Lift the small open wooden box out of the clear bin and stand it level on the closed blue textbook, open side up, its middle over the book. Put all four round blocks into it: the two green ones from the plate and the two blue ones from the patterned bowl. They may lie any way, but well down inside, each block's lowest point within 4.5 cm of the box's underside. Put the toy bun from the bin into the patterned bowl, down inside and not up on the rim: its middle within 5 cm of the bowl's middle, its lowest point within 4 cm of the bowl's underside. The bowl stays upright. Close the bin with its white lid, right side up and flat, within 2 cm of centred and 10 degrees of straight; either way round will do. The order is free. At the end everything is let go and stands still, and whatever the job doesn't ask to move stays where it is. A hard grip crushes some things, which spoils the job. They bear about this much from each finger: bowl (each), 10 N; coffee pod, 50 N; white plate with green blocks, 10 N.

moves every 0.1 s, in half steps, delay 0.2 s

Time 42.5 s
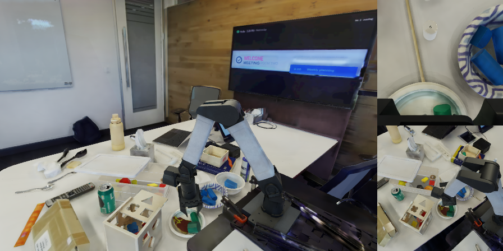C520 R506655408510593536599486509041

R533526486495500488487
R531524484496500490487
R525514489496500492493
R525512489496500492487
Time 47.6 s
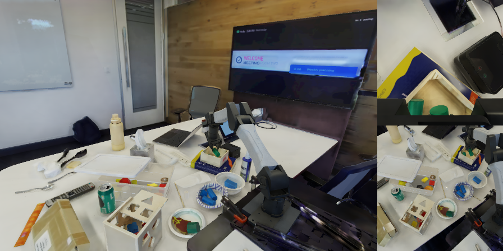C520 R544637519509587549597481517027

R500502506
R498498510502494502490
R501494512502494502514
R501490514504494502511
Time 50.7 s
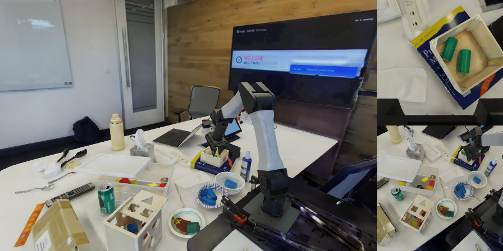C520 R539624479484591539589496545035

R442498339493452522500
R444500334493454522500
R451514350491458520500
R458530366489462519500
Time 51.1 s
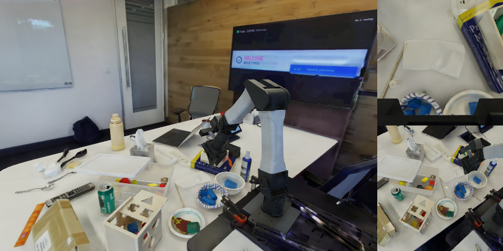C520 R531625453467591527576508564035

R471562403486474511500
R485584429484482503500
R490580460488490499500
R497568476492494498500
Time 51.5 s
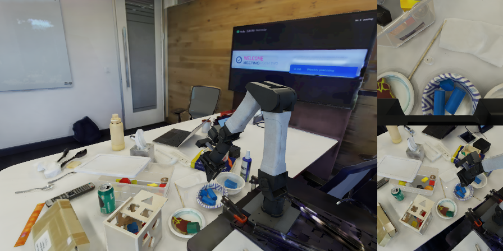C520 R526632433458590513563519575035

R495538488
R492522496
R494514494
R496512492
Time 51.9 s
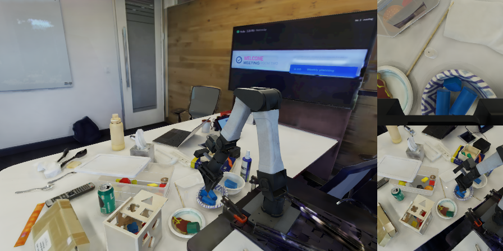C520 R525642431459591507562522576035

R501510484498498500500
R505508480496498498500
R505506480
R505506480
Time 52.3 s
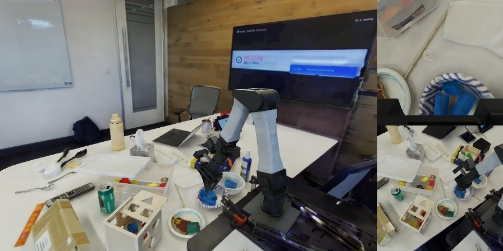C520 R525643432458590508561522576035

R505506480
R505506480
R505504480
R505504480
R503504482
R502500490
hold
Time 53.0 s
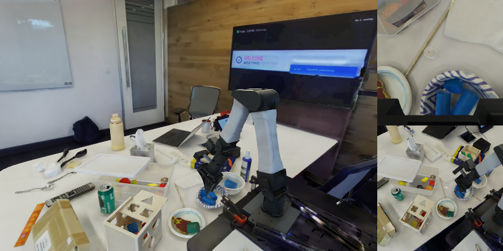C520 R525644430459591507561522576035

hold
hold
R501488516508516500500
R502478532516534501500
R508478548524556497500
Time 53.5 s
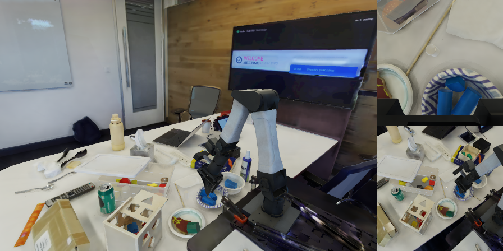C520 R525644429459591506561523576035

R511478566530574495500
R511484568530574493500
R511486564526570495500
R511486554522556495500
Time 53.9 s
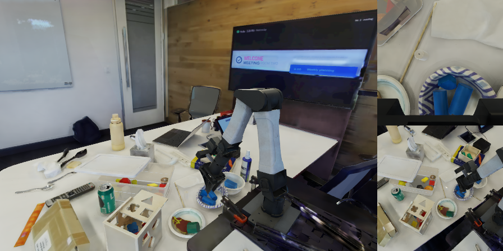C520 R527643431463591519576517563035

R508484548520544497500
R506486538518534497500
R506486532516526499500
R507496520510518498500
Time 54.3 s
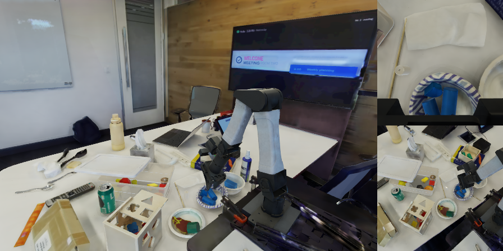C520 R528643436473590533589511544035

R511506512504514496500
R509504512504510496500
R508504510504508496500
R508504510504508496500
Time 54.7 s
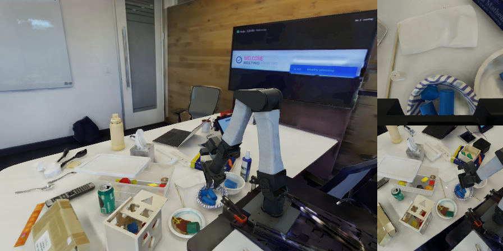C520 R528643437475590536592510539035

R508504510504508496500
R508504510504508496500
R506504510504508496500
R506504508502506496500
R504504506
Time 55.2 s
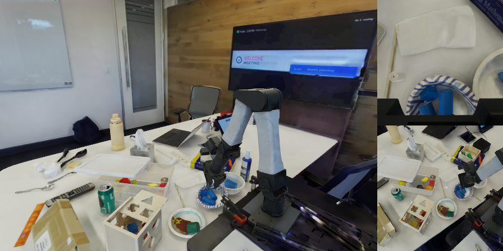C520 R529643437476590537592509538035

R502500504
R498498504
R496498504
R496498504
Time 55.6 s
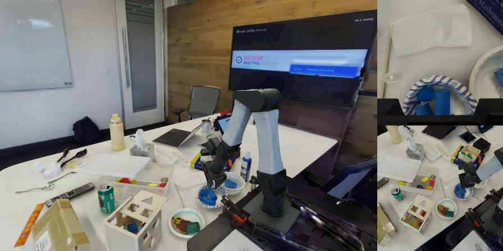C520 R530644437479590538593507536035

R496498504
R496498504
R496498504
R496498504
R496496504
R498498502
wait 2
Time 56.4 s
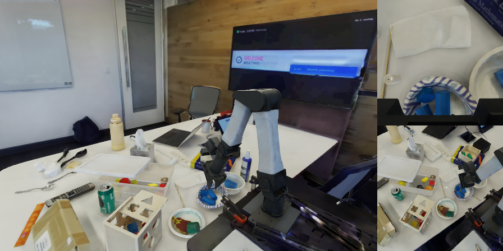C520 R529644438479590538593507535035

hold
R502514498502500504500
R506526500504502506500
R506538498504502506500
R508546492
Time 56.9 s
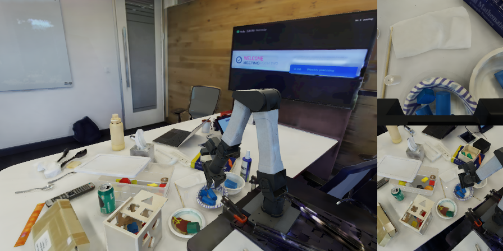C520 R529644439478589539593507535035

R508544494
R506540498502502506500
R504530498504502506500
R504526498504502506500
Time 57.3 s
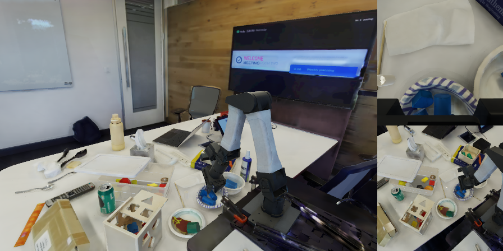C520 R529651438478589539593507535035

R504518496
R504514496
R506508492
R508508490
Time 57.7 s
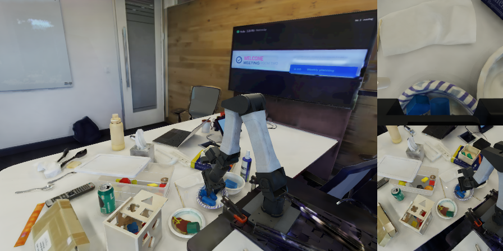C520 R529655439477588541593508535035

R507506488498500502493
R507506488496500502493
R507506488496500502487
R509508488496500500487
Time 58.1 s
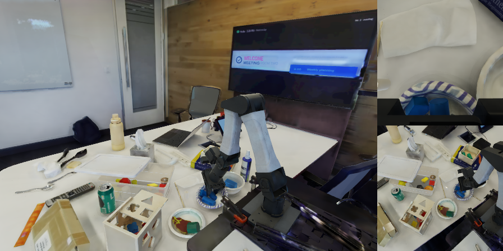C520 R529655439477588542593508535031

R509508488498502500493
R509508488496500498487
R509508488496500498493
R509508488496500496493
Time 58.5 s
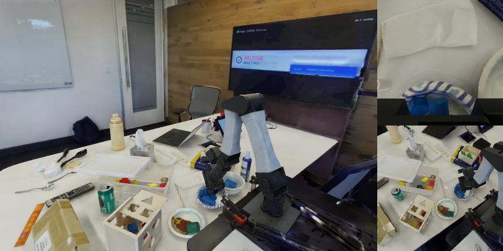C520 R529655439475587543593509535027

R509508488496500496493
R509508488496500496490
R507508488494500496490
R507506488494500496490
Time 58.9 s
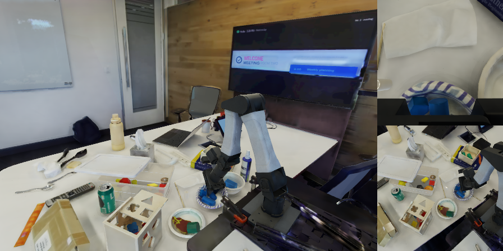C520 R529655439474587543593510535027

R507506488494500496490
R507506488494500496490
R507506488494500496490
R507506488494500496490
R507506488496500496490
R508506490496500496490
R508506490496500496490
R508506490496500496490
R508506490496500496490
R502484498500500500490
R494462508504500502490
R492436510506500504490
R487410519512500507490
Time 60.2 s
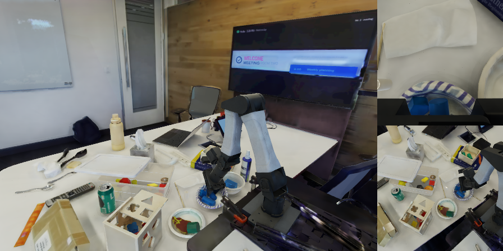C520 R529655439475587542593510535027

R478376535523500515490
R472356547529500519490
R470346582533502518490
R471344611533502518490
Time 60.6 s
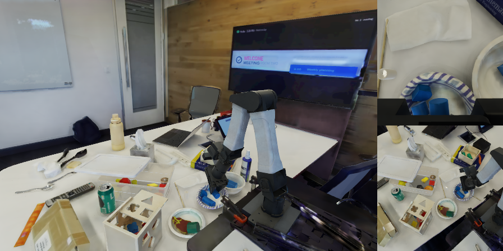C520 R531646436476589540593509535027

R485386651525504511490
R494418678520504505490
R505442692516504501490
R511456688512502499490
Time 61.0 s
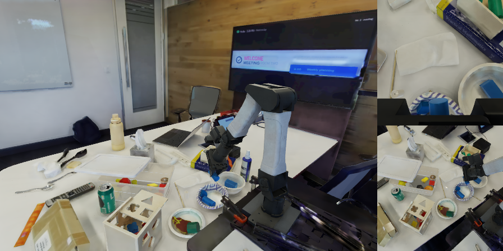C520 R531630450476585547595510530027

R511450688512500499490
R509440694516500499490
R507436698518500499490
R511438694518500499490
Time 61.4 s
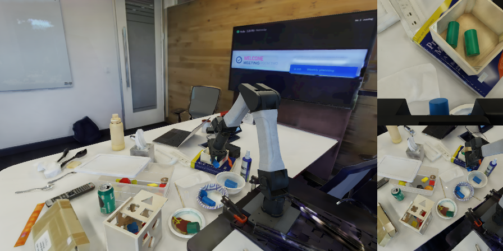C520 R536630476483587546597508523027

R512444674516500499490
R513446656514500499490
R505468614512498499490
R498490584510498500490
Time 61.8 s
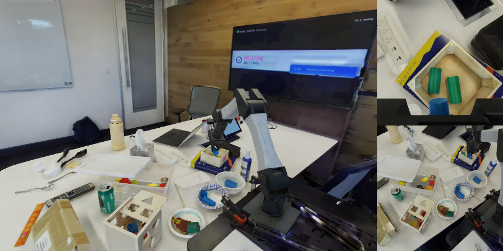C520 R540627504486587548598505519027

R496530536504496498490
R493560512500496498490
R493548514504496500490
R491530526512496501490
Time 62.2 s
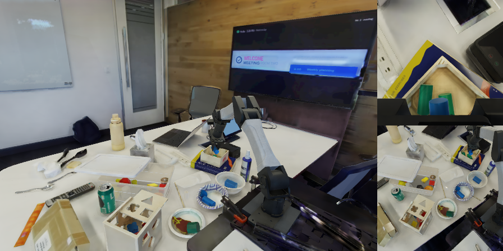C520 R542633512488589543598505517027

R488504539518496501490
R488496545522496501490
R488498545522496501490
R490500545520496501490
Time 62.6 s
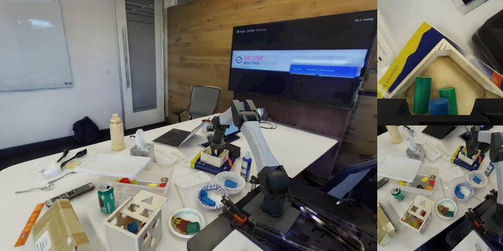C520 R542641509488592538598505517027

R488500545520496501514
R488500545520496501512
R488500545520496501509
R492500542520496501500
R492500542520496501500
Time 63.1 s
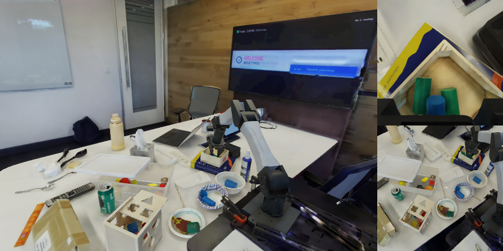C520 R542641509488592538598505518039

R492500542520496501500
R490500543520496501500
R492500542520496501500
R492500540518498501500
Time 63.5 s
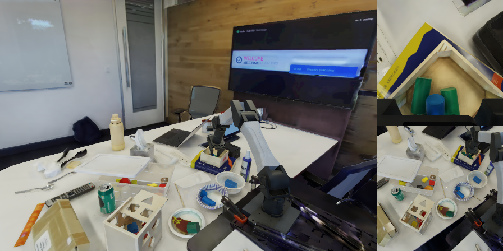C520 R542641509488592538598505518038

R492500538518498501500
R492500536516498501500
R492500534516500501500
R492500532516500501500
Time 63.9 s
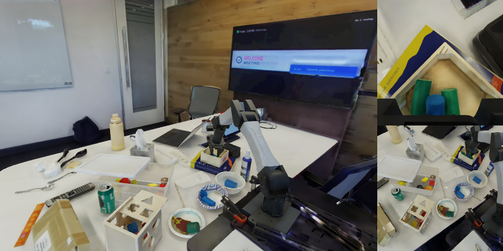C520 R542641510488591539598505519038

R492500532516500501500
R494500532516500501500
R493500530514500501500
R493500524512500501500
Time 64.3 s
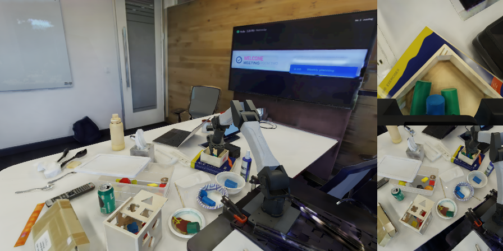C520 R542641511488591541598505519038

R493500522510500502500
R493500522510500502500
R495500522510500502500
R493500522510500502500
R493500522510500502500
R493500520510500502500
R495500520510500502500
R495500520510500502500
R493500520510500502500
R493500520510500502500
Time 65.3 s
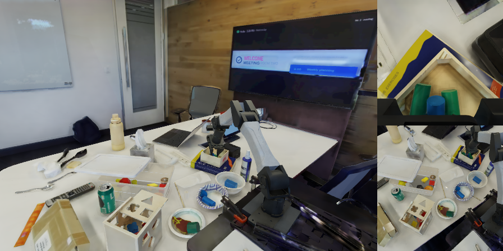C520 R542641512488590542598504519038

R493500520510500502500
R495500518510500502500
R495500520510500502500
R493500518510500502500
R493500518510500502500
R491444528518500503500
R492386540526500507500
R489352531530498507500
R489316523532496506500
R480310493533490510500
R472316467531482513500
R464366414523472515500
